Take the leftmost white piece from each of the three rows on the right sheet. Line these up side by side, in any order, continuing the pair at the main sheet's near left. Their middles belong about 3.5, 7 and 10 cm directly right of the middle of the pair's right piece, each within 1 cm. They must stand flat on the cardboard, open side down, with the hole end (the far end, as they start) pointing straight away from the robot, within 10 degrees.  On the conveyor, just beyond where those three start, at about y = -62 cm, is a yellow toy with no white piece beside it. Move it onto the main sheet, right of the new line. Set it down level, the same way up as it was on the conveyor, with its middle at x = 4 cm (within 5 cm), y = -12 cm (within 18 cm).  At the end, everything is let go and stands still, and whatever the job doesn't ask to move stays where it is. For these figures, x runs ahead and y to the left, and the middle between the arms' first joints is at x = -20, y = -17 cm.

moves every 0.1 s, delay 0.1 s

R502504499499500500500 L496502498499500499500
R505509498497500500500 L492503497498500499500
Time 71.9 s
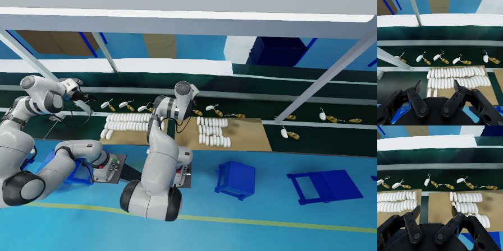C559 R492676399502587549600502493090e464632251 L317674410502586551600500496090e326633257

R512521496494500500500 L480508492495501497500
R519532493490500500500 L469512488492502496500
R530548490485499500500 L451517482488503495500
R539559487481499499500 L438520479485503494500
R546569486478499499500 L428521476482504493500
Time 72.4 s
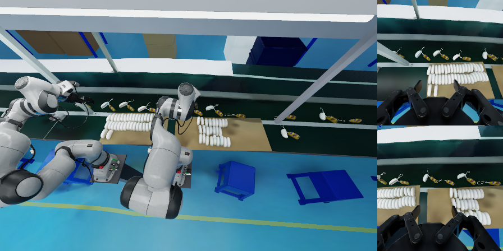C559 R496687396500592539600503493090e465627256 L308680404509590542600492495090e324631260

R549574485476499499500 L422523475480504492500
R550576486475499499500 L419524475479504492500
R551576488475499499500 L417525475478504492500
R546571491478499499500 L419525476478504493500
R542565494480499499500 L422524476478505493500
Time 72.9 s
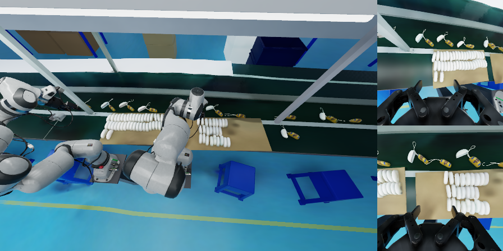C559 R511716390499599511600501493090e469614276 L281690393524595521597477494090e319621272

R532557498485499499500 L433520481481505495500
R524551501490499499500 L442516485483505496500
R517538502494498499500 L458510491487504498500
R513526502496498498500 L469505494490504499500
R510512502498498498500 L482499497493503499500
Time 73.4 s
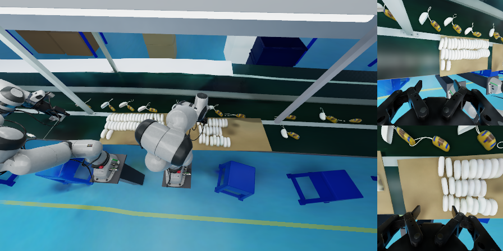C559 R517736388499600497600501493090e474606297 L262698386531595502595470496090e313612290

R509502503 L490496499496502500500
R508497503 L495494500
R508496503 L497494500
R508496503 L498495499
R507497502 L498495499
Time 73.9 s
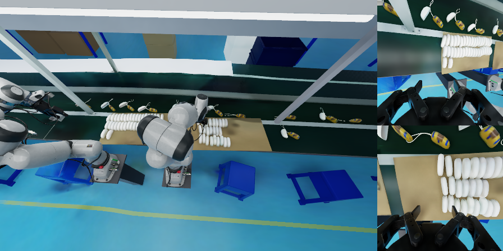C559 R517737389499600497600501493090e475606300 L260698386530595499595470496090e312610295

R506497502 L498496500
R505499501 L498497500
R503500500
R502501499
R502501498
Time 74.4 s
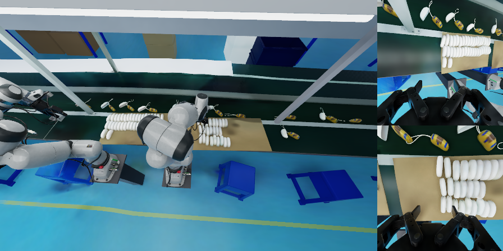C559 R519736389500600497600499495090e475606300 L259697386531595499595469495090e312610295

hold
hold
hold
hold
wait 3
R501502496499501500460
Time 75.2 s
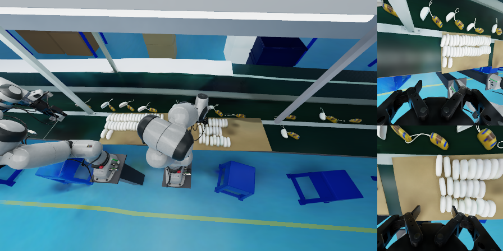C559 R519736389500600497600499495090e475606301 L259697386531595498595469495090e311610295

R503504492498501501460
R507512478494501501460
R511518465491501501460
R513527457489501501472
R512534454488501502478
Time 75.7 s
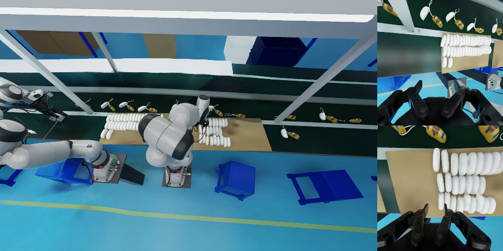C559 R523740382500599490600499494035e476605304 L259697386531595498595469495090e311610295

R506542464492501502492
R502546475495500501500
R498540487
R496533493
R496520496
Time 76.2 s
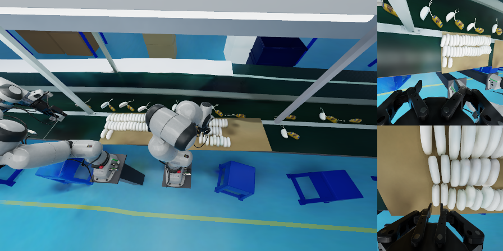C559 R526754373499598482600500493027e480605313 L259697386531595498595469495090e311610295

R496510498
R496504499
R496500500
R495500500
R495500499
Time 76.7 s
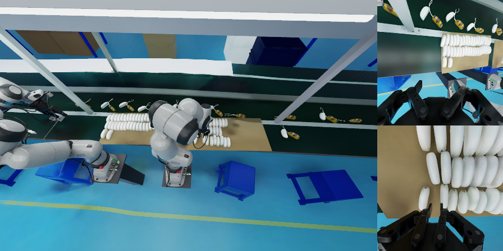C559 R526757373500598482600499493027e481606317 L259697386531595498595469495090e311610295

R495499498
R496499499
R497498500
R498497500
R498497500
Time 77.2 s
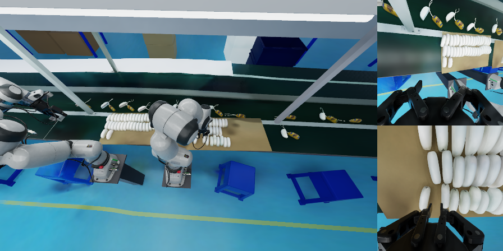C559 R525757372499598482600499494027e481606317 L259697386531595498595469495090e311610295

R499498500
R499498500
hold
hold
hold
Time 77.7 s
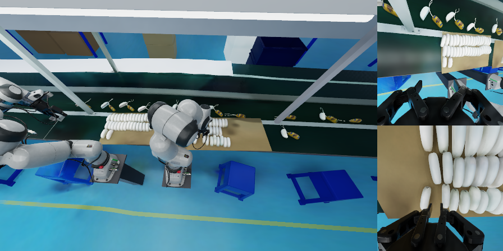C559 R525756373499599483600499494027e480605315 L259697386531595498595469495090e311610295

hold
R496499499499503501518
R492497499499505501518
R481492499499512500517
R471486500500518500500
R465490501500519500500
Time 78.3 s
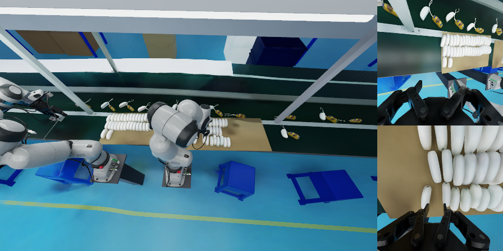C559 R522755371498598482599499486045e480605314 L259697386531595498595469495090e311610295

R464496502501519500500
R474504502501513500500
R484510501501509501500
R492509503501505500500
R496507504500504500500
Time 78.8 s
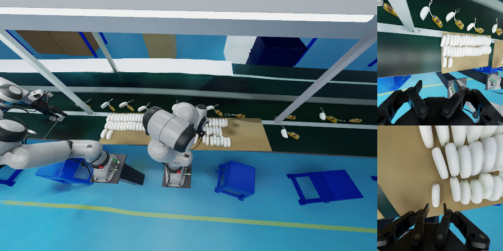C559 R514755371495598483596500472045e478605309 L259697386531595498595469495090e311610295

R498505505500503500500
R499504505
R499504505
R499504505
R499504505
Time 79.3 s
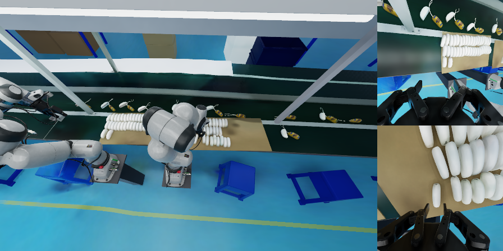C559 R513755371494598484596501471045e478605309 L259697386531595498595469495090e311610295

R500504504
R500504503
R501503502
R502501502
R502499502
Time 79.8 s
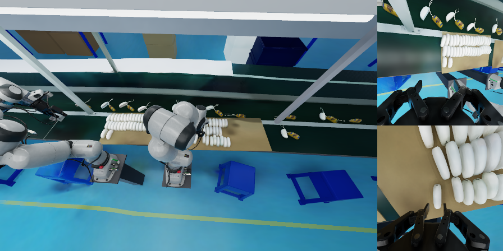C559 R513757371494598483595500470045e478605311 L259697386531595498595469495090e311610295

R502498502
R501498501
hold
hold
hold
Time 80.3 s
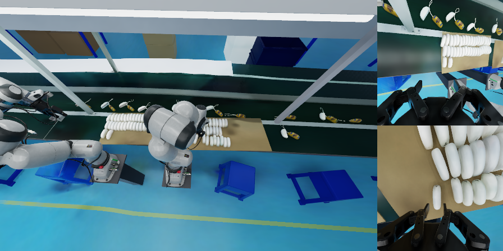C559 R513757372495598483595500470045e478605313 L259697386531595498595469495090e311610295

R500504498
R500510498
R500518498
R500525499
R500527499
R500526498
R501519497
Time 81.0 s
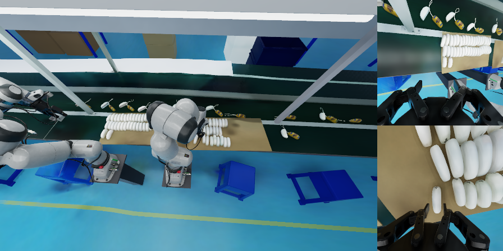C559 R513763372494598483595500469045e480606319 L259697386531595498595469495090e311610295

R501511498
R502504499
R502500501
R502499501
R502499501
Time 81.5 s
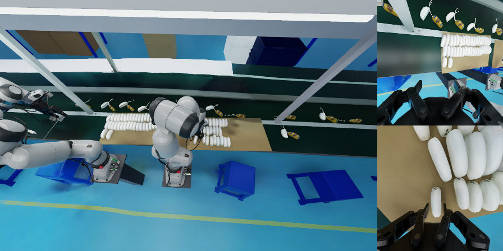C559 R513766372495598482595499469045e482606323 L259697386531595498595469495090e312610295

hold
hold
hold
hold
hold
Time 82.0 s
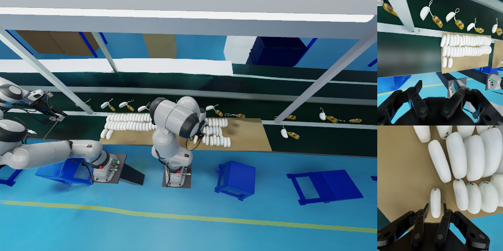C559 R514766372494598483595500470045e482606323 L259697386531595498595469495090e312610295

hold
hold
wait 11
R500499500500500500460
R500499500500500500460
R500500500500500500460
